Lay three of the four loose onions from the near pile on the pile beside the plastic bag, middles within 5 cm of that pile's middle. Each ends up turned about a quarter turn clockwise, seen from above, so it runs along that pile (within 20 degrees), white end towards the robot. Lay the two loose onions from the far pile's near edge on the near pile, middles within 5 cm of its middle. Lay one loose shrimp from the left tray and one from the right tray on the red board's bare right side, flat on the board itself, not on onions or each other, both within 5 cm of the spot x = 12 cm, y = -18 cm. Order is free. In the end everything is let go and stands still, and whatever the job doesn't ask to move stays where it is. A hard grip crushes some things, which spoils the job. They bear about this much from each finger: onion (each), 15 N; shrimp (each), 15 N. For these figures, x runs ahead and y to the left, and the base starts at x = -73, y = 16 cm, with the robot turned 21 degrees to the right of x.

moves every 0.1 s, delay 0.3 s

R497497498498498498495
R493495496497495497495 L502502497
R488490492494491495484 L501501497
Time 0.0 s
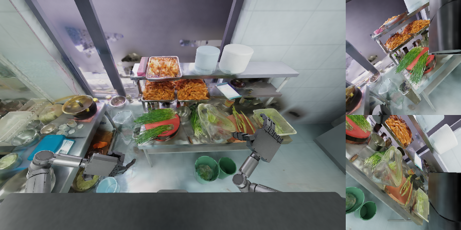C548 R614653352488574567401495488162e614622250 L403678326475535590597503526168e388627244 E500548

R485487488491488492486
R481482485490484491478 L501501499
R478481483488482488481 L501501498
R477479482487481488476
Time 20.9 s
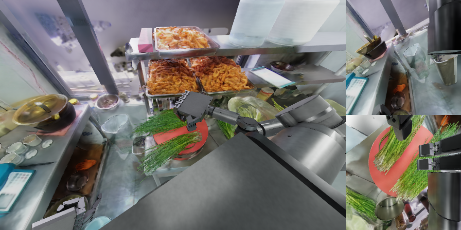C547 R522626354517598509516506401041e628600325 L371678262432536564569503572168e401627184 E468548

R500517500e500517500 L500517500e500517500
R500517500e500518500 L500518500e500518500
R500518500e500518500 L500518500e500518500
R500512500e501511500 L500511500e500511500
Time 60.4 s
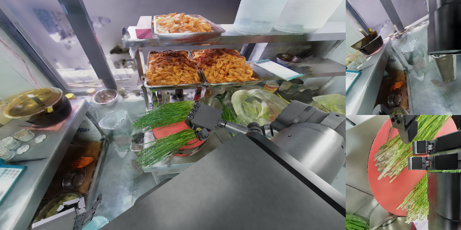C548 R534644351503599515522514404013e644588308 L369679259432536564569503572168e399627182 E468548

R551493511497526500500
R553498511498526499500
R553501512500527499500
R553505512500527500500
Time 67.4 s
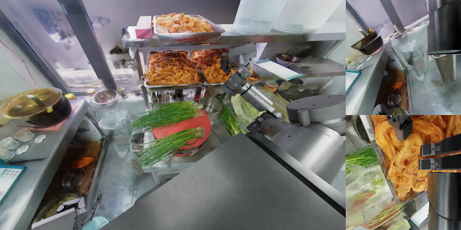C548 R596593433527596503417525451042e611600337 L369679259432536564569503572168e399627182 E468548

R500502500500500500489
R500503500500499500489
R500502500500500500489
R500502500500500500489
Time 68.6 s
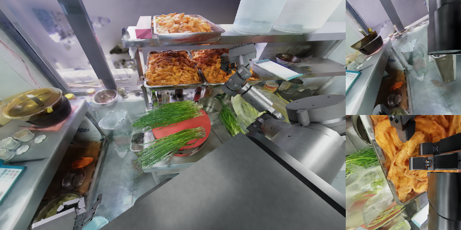C548 R596593432526596503417524451020e611600337 L369679259432536564569503572168e399627182 E468548

R500492495
R500498500
hold
hold
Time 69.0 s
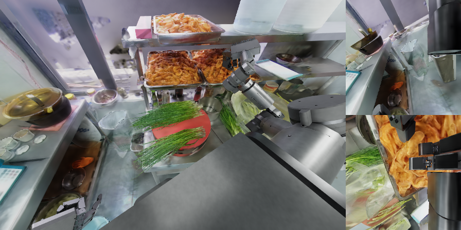C548 R596587430526596503417524450020e610598339 L369679259432536564569503572168e399627182 E468548

R500498492
R501496485
R502494473
R503492462500499499500
R500495452
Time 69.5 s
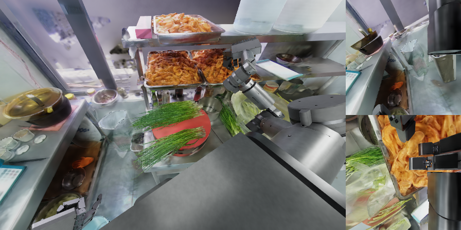C548 R596586427526596503417524450020e611598338 L369679259432536564569503572168e399627182 E468548

R498499443
R484512449500500502500e501505493
R471523457499500503500e490508496
R463530468497499503500
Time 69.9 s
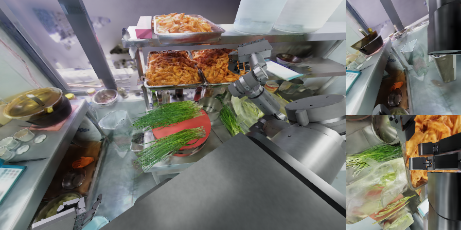C548 R597583408527596503417525451020e613601335 L369679259432536564569503572168e399627182 E468548

R454535477497499505500
R453537479497500504500
R454537479497500504500
R454537478497500505500
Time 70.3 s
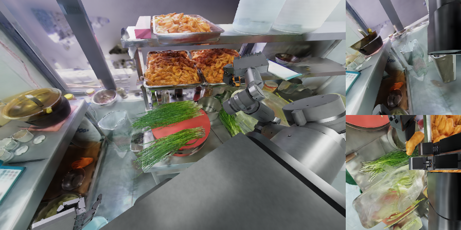C548 R584594391522598501415519450020e607605333 L369679259432536564569503572168e399627182 E468548

R454536478497500504500
R454537479496500504500
R456538479497500504500
R469547487498500502500
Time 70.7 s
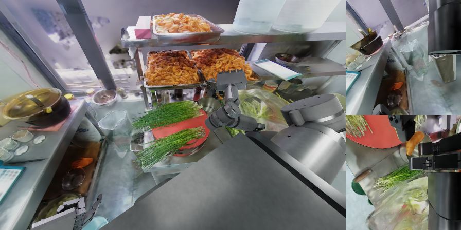C548 R564609382514599497414511451020e593612328 L369679259432536564569503572168e399627182 E468548

R481556496498500501500
R492554501
R499549503
R500540503
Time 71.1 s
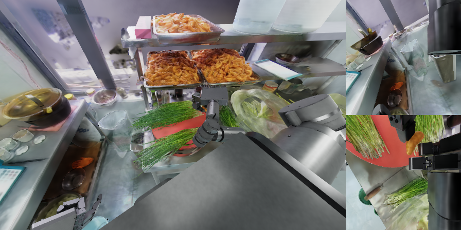C548 R548628376508600494413504451020e586618319 L369679259432536564569503572168e399627182 E468548

R501533502
R501526501
R501522501
R501518501
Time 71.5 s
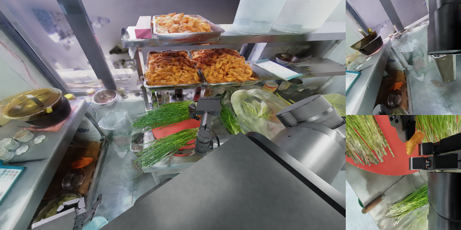C548 R546648377508599493413503451020e590620313 L369679259432536564569503572168e399627182 E468548

R501514500
R500507499
R500502499
hold
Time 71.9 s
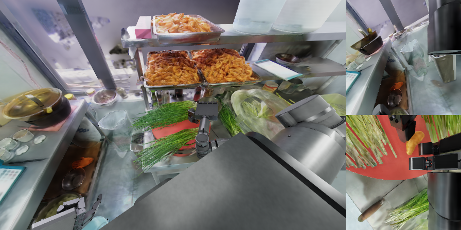C548 R546657378508599493413504451020e591621311 L369679259432536564569503572168e399627182 E468548

hold
R500500500500500500505
R500499500500500500505
R500498500500500500510
R500497500500500500508
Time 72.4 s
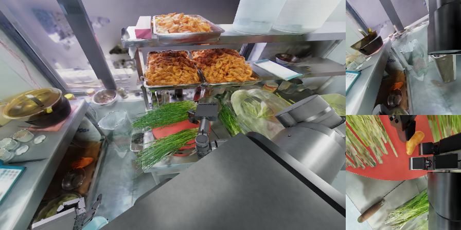C548 R546658378509599493413504451021e591621311 L369679259432536564569503572168e399627182 E468548

R500495500
R500494500
R500490500
R500485499
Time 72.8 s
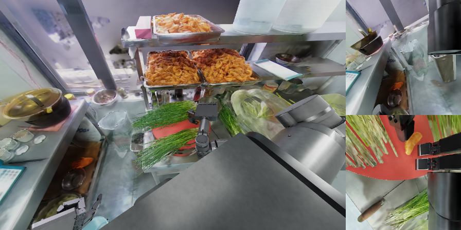C548 R546657377509599493413505450033e591621311 L369679259432536564569503572168e399627182 E468548

R501472498
R501461498
R498451503505499502500
R495443509510498503500
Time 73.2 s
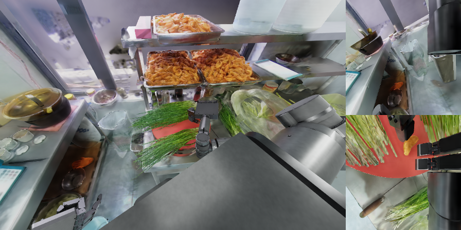C548 R546651377510599492413505450033e591621313 L369679259432536564569503572168e399627182 E468548

R493442515513497504506
R492442518515497504506
R493442519516497504500
R492443520517497504500
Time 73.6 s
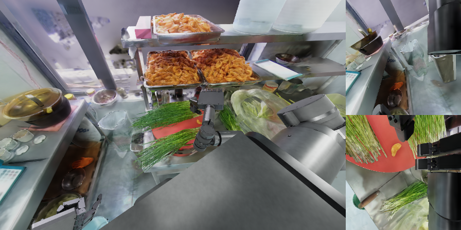C548 R545629379507600503414507449035e588618318 L369679259432536564569503572168e399627182 E468548

R493443520516497503504
R492443520516497503500
R484456531512498503500
R477469541508499502500
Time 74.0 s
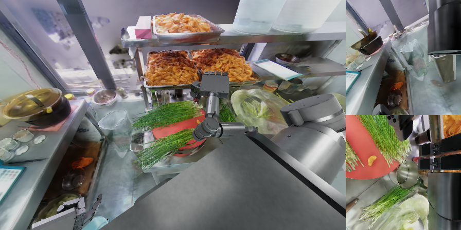C548 R542604388501596527416515448041e586613327 L369679259432536564569503572168e399627182 E468548

R474483547504500501500
R472493551
R478501548
R485506544
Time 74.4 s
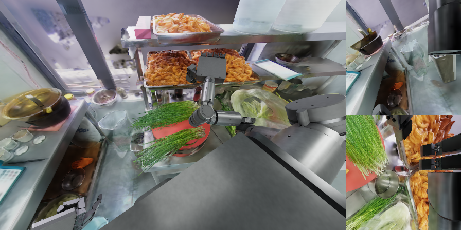C548 R533587403496591542417521448044e582607335 L369679259432536564569503572168e399627182 E468548

R491507537
R496506530
R498505521
R499503514
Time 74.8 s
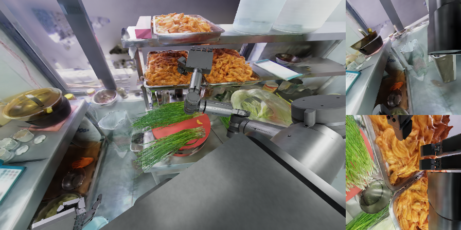C548 R524588423496591542417520448044e576600340 L369679259432536564569503572168e399627182 E468548

R500501507
hold
hold
hold
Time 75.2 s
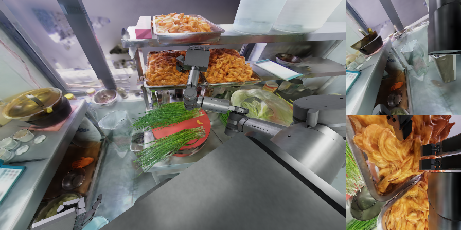C548 R523590431496591542417520449044e574598342 L369679259432536564569503572168e399627182 E468548

R499501502
R499503504
R499505506
R498506507
R498507508500499499500
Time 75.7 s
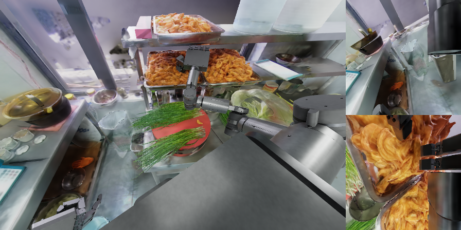C548 R523591432496591542417520449044e574598342 L369679259432536564569503572168e399627182 E468548

R498508508
R499508506
R499507505
R500505502
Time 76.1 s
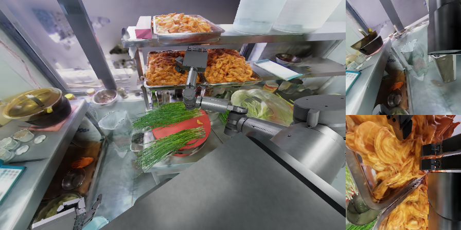C548 R522594435496591542417521448044e573597342 L369679259432536564569503572168e399627182 E468548

R500503500
R500503500
R500503500
R500502500500500500495
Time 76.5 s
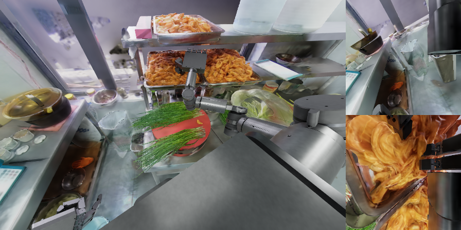C548 R522596437496591542417521448044e572597342 L369679259432536564569503572168e399627182 E468548

R500500500500500500495
R500501500500500500489e498505496
R500502500500500500489e498506496
R500504500499500501489
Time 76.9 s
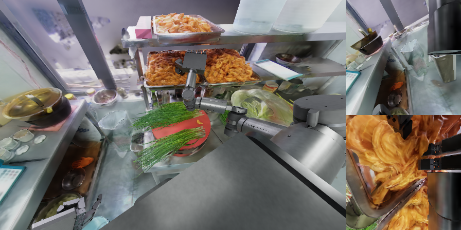C548 R522597437496591542417521448041e572598341 L369679259432536564569503572168e399627182 E468548

R500503500500500500489
R501501500500500499489
R500500500500500500493
R500497500
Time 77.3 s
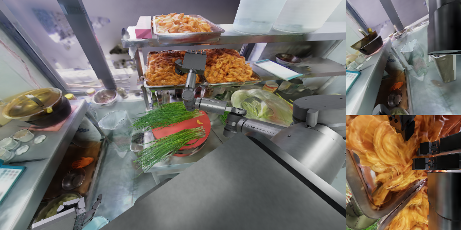C548 R521597437496590542417521448025e572599340 L369679259432536564569503572168e399627182 E468548

R500494499
R500488497
R500484495
R501484494
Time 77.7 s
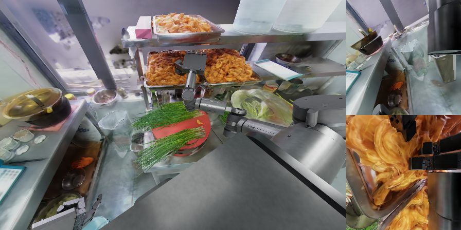C548 R522598437496591542417521448018e572599340 L369679259432536564569503572168e399627182 E468548

R501486493
R500492496
R500497499
hold
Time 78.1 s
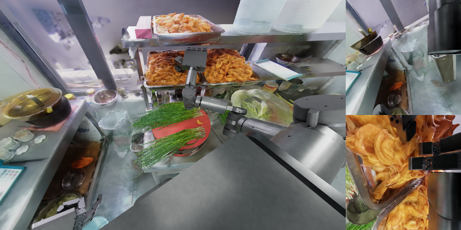C548 R521592434496591542418521447018e572598341 L369679259432536564569503572168e399627182 E468548

hold
hold
R502498494
R502497487
R503496476
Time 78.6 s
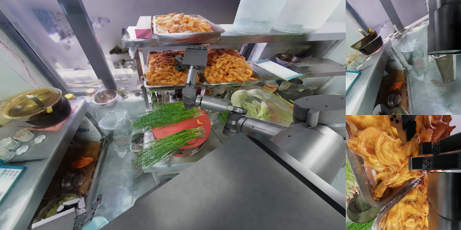C548 R521590434496591542418521447018e572598341 L369679259432536564569503572168e399627182 E468548

R505493467
R511493458
R517492451
R524498450
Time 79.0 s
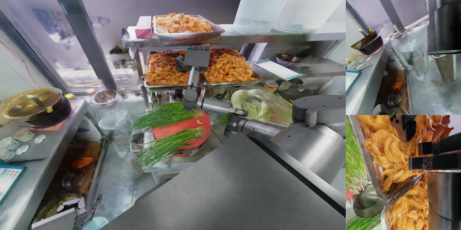C548 R523588425496591542418521447018e574601339 L369679259432536564569503572168e399627182 E468548

R528503451
R530514457496500500500
R531523461492501500500
R529535471487502501500
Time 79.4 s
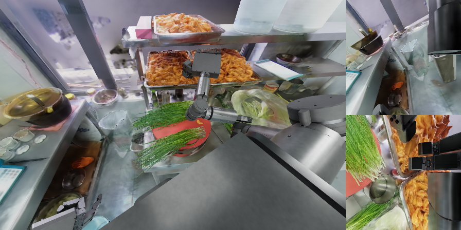C548 R532586404496591542417521448018e580607334 L369679259432536564569503572168e399627182 E468548

R526545480482502502500
R527547483481503501500
R527547483481503501500
R524549485482503501500
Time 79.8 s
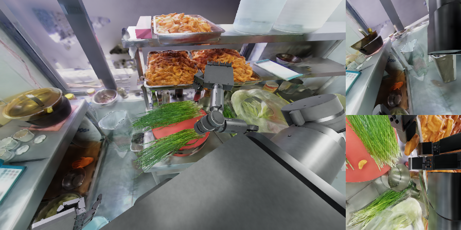C548 R544599389496596527417512446018e588614326 L369679259432536564569503572168e399627182 E468548

R522551487484503501500
R514552495491502500500
R505554503497501500500
R503549504
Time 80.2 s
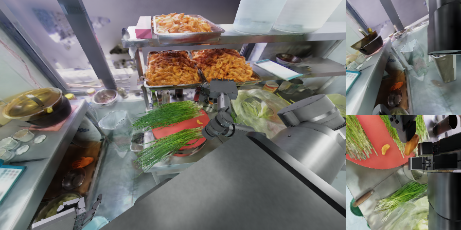C548 R555620382495600499414495449018e596618319 L369679259432536564569503572168e399627182 E468548

R503543504
R502534504
R502527502
R501522501
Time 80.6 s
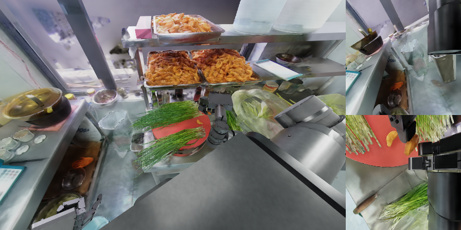C548 R557642383493600493414491450018e604619311 L369679259432536564569503572168e399627182 E468548

R502519501
R501515501
R501513501
R501507501
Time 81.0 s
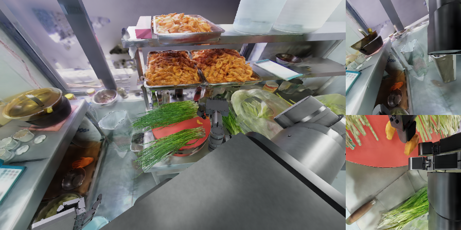C548 R557654384494600493414491451018e606619308 L369679259432536564569503572168e399627182 E468548

hold
hold
hold
hold
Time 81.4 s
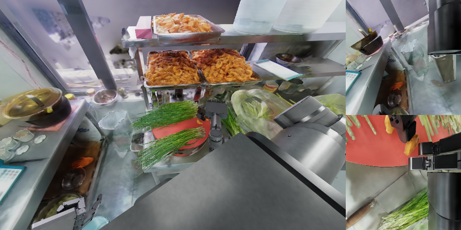C548 R557658384495600493413492451018e606620308 L369679259432536564569503572168e399627182 E468548

hold
R500499500500500500507
R500499500500500500507
R500498500500500500510
R500496500500500500507
R500495500
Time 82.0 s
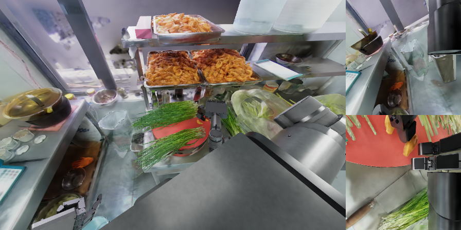C548 R557658384495600493413492450023e606620308 L369679259432536564569503572168e399627182 E468548

R500495500
R500490499
R501484499
R498473497500499500500
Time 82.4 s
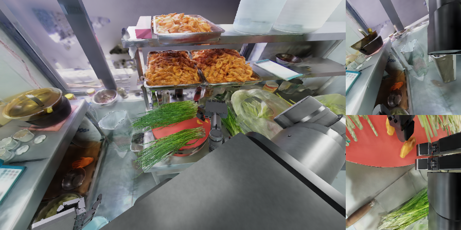C548 R557657384495600493414492450032e606620308 L369679259432536564569503572168e399627182 E468548

R494464494501497499500
R474474491504487498500
R456486488507479496500
R452495486508477494500
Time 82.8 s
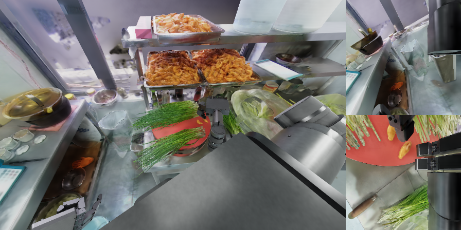C548 R557647383496600493414493449032e606619309 L369679259432536564569503572168e399627182 E468548

R451499487508476494500
R452499487508476494500
R453499487508476494500
R452499488508476494500
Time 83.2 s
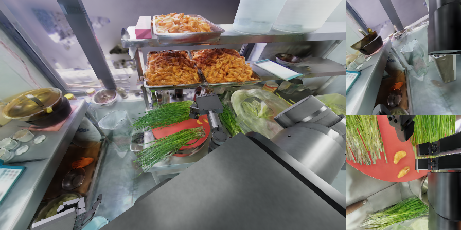C548 R538641377503600503434504425032e606618311 L369679259432536564569503572168e399627182 E468548

R452499489508476494500
R451499488508476494500
R452499488508476494500
R452498489509476494500
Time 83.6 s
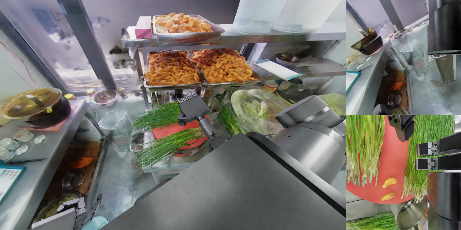C548 R516641371508598517467519407032e605616317 L369679259432536564569503572168e399627182 E468548

R453498490509477494500
R456499494507480495500
R459500499507482496500
R469504509505489497500
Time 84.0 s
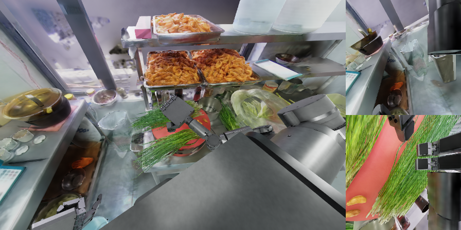C548 R494641365507594532506532405033e602612326 L369679259432536564569503572168e399627182 E468548

R479508518503495498500
R486506516
R492503512
R496501506
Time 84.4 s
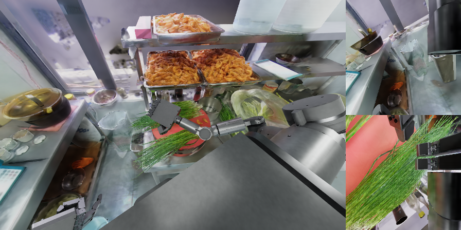C548 R479644366504591540528538412033e594607334 L369679259432536564569503572168e399627182 E468548

R499500502
hold
hold
hold
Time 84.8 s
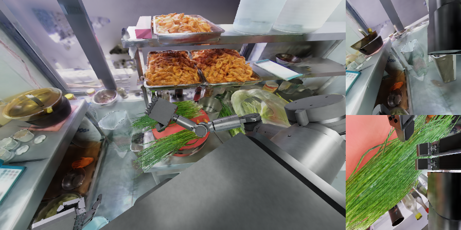C548 R476645370504591541529538412033e591605336 L369679259432536564569503572168e399627182 E468548

R499502500
R498506501
R497510502500499501500
R496512503500498501500
R498510503
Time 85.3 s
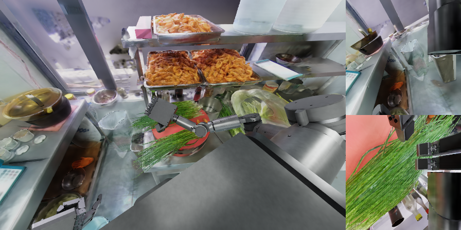C548 R476646370504591541529538412033e590605336 L369679259432536564569503572168e399627182 E468548

R500506503
R500504502
R500503502
R500501501501500500495
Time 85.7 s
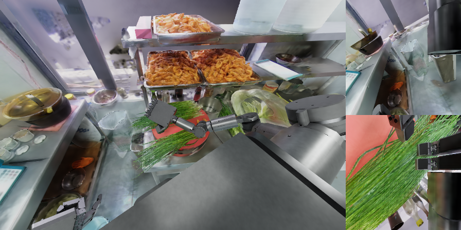C548 R475651371503591541531538413033e588605337 L369679259432536564569503572168e399627182 E468548

R500500500501500500495
R500501500500500500490
R500502501500500500491
R500502501500500500493
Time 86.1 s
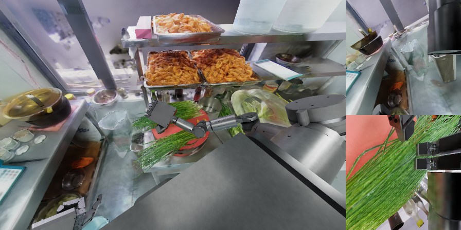C548 R474652372502591541531539413030e588605337 L369679259432536564569503572168e399627182 E468548

R500502501500500500495
hold
hold
R500498500
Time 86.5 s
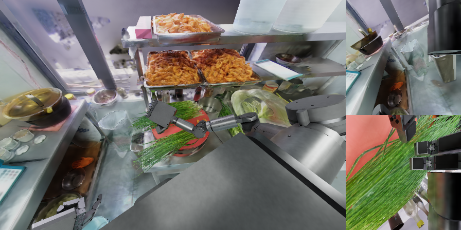C548 R474652372502591541530539413019e588605337 L369679259432536564569503572168e399627182 E468548

R500495499
R503490494
R504486489
R506487485
